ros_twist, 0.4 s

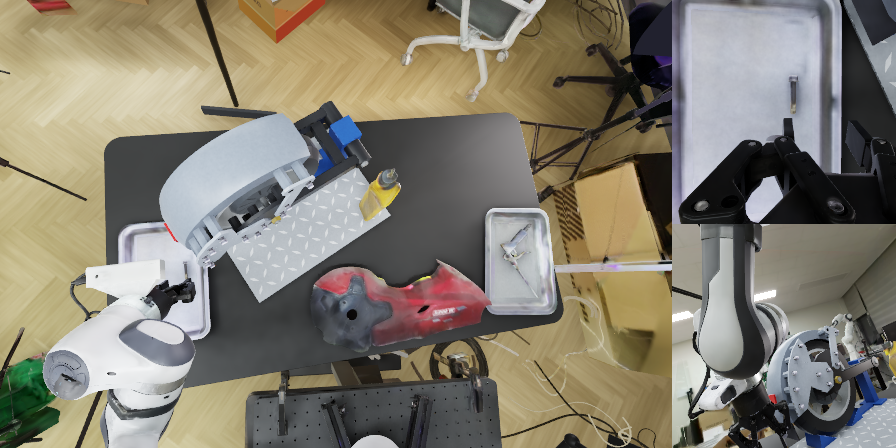R 485 409 97, 32 -9 -94, -3 -100 9, 49. Camera 461 135 904, 15 -15 -98, -13 -98 13

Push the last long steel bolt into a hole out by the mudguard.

twist: {linear: {x: 0.024, y: 0.010, z: -0.021}, angular: {x: -0.01, y: -0.01, z: -0.01}}
gripper: {position: 0.049}
